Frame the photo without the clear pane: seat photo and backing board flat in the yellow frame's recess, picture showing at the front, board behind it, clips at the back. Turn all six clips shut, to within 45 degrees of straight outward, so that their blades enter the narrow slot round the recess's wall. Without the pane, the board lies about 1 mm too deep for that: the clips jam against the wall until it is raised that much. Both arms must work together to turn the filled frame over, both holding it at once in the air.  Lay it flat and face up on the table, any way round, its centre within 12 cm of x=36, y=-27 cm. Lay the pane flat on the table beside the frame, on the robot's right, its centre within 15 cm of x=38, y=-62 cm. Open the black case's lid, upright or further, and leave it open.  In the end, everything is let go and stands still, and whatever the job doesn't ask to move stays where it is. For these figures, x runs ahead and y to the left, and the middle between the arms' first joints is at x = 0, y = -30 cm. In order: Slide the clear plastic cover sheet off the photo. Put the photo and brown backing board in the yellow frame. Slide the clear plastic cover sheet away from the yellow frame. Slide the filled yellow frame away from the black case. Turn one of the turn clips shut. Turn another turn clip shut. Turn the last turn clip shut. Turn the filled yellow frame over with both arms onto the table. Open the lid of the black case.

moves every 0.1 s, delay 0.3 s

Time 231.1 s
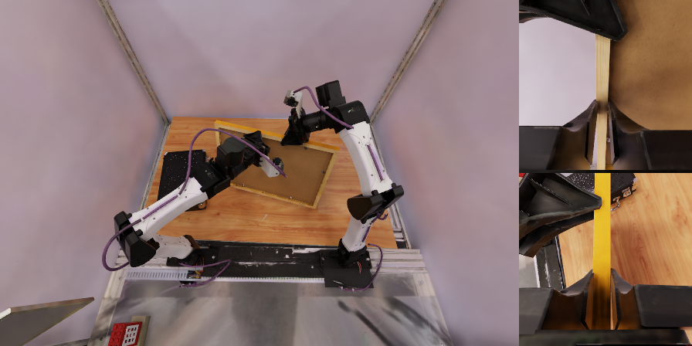C560 R516650371415550516529519594020 L497651378563525573486597478014

R494502528519495496490 L494502519519493496490
R492504534519494496490 L493504524520492497490
R492506539519493497490 L493506528520491497490
R493509543519493497490 L494510531519490497490
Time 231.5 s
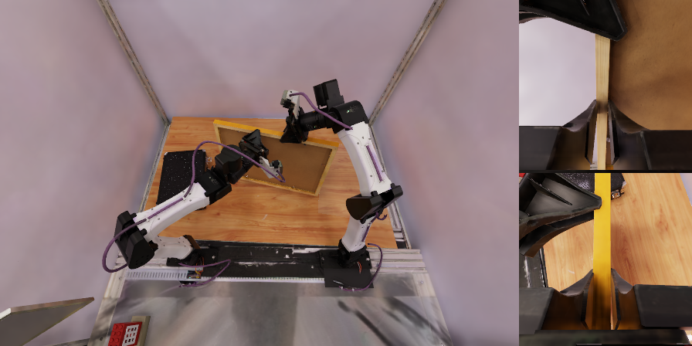C560 R515650373417552521527504596020 L496651380562511577492599493014

R493511542519492497490 L495511530519490497490
R494512539519492498490 L496513528518491497490
R494512537518492499490 L495514526518491497490
R494516533517492500490 L495517523517492497490
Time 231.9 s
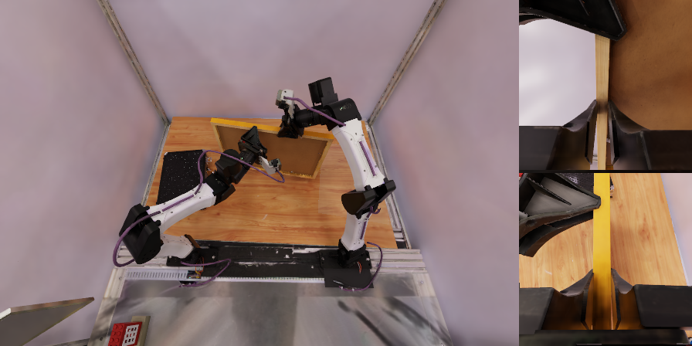C560 R513653382418552524520488597020 L494653387557497582494599508014

R493519530514492500490 L495520520514493497490
R493521527511493501490 L495522517512493498490
R493513519509494501490 L496514510509495498490
R493510516508494502490 L495511507508496499490
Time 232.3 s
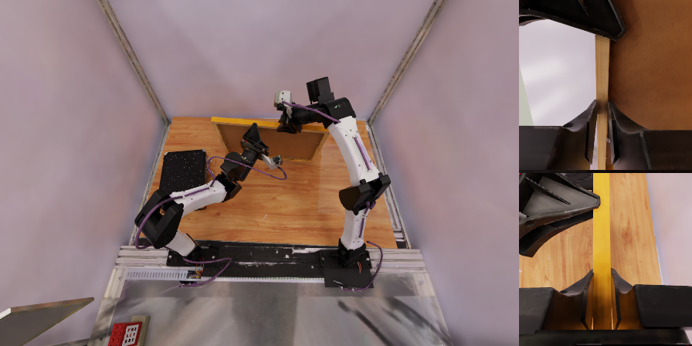C560 R513657391418551527515473595020 L493657395552483584495597522014

R493509513506495502490 L495511506507496499490
R493510513506495502490 L495512506506496499490
R495511513505495502490 L496513506506497498490
R495511512504496502490 L496513506505497498490
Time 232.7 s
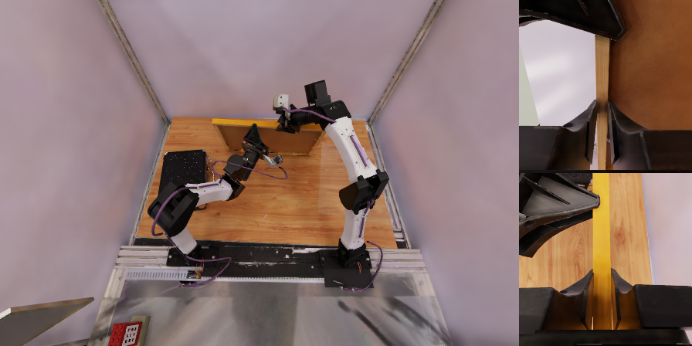C560 R513662396418550528511467594020 L493661399549478585494596529014

R496512511503496501490 L497514506504497499490
R496513511503496501490 L497514506504498499490
R497512509502496501490 L498513504503498500490
R497511508501497502490 L499511504
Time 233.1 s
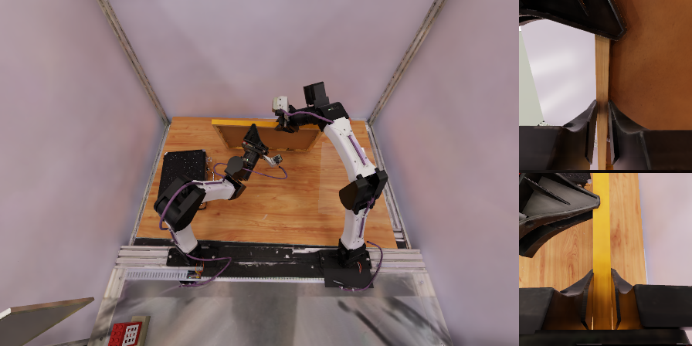C560 R512663398417548528509462592020 L492663401546473585495594533014

R497510507500497502490 L500510502
R497509506500497502490 L499509502
R497509505 L500509502
R497509505 L500509502
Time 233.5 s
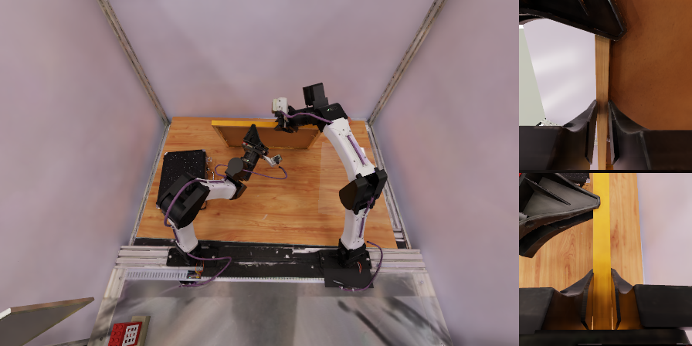C560 R511664399417548528508460591020 L491664401545471584495594535014

R497508504 L500509501
R497507503 L501507501
R498506502 L501506500
R499506502 L502506500
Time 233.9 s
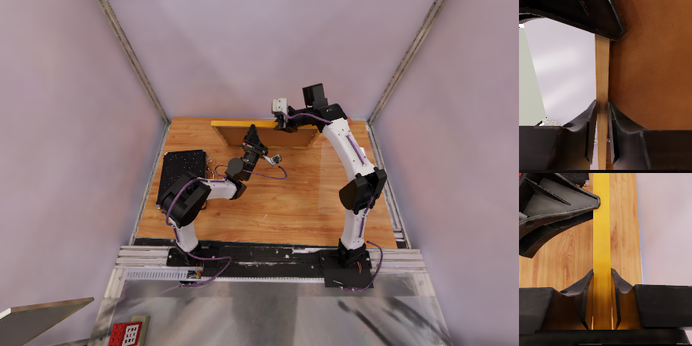C560 R511665399416547528507459591020 L491664402544470584495593536014

R500505501 L502505500
R500506501497501499490 L503505500
R500505501497502499490 L503505500
R500505501498502498490 L503505500
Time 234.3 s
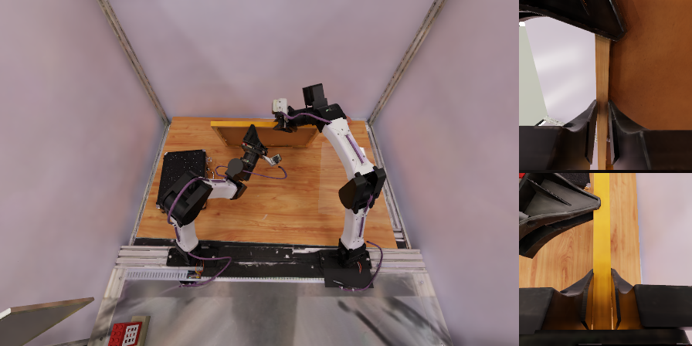C560 R510665400415545526505458591020 L490665402544469584495593537014

R501505501498502498490 L503505500
R502505502498502498490 L503505500
R503505502498502498490 L503505500
R503505502498502498490 L503505500
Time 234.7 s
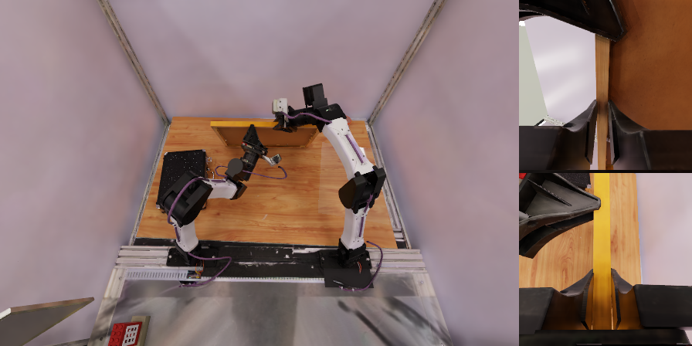C560 R510665400414545525505458591020 L490665402543469585495593537014

R503505501498502498490 L503505500
R503505501498502498490 L503505499
R503504501498502498490 L503505499
R503504501498502498490 L503505500498501501527
R503504501498502498490 L503504500498501501527
